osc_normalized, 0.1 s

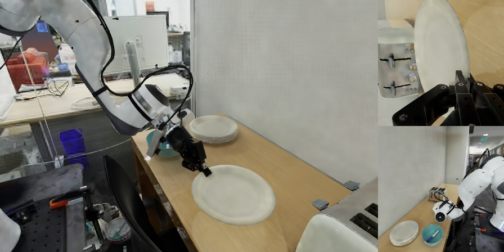R 546 2 80, 24 -84 -48, -15 45 -88, 7. Camera 266 -456 514, 39 80 -46, 90 -44 -1

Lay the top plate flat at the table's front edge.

[-0.006, -0.016, -0.034, 0.001, -0.001, -0.010, 0.99]
